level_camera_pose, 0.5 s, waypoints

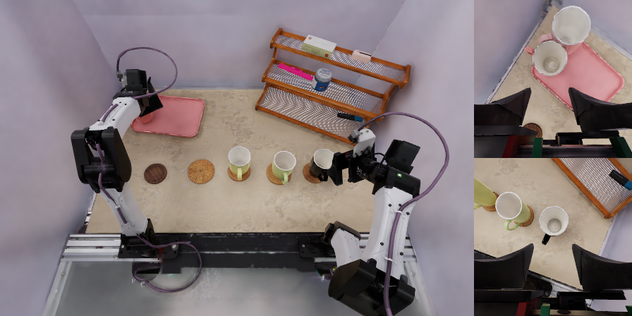R 346 675 336, -27 66 71, 94 1 34, 85. L -377 721 608, -42 69 59, 82 2 57, 85. Camera 851, 0 88 48, 100 0 0
R587669334473566571594501534085 L406680402458569559582502557085

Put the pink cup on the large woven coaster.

R587669334473566571594501534086 L405678404461568561584500554086
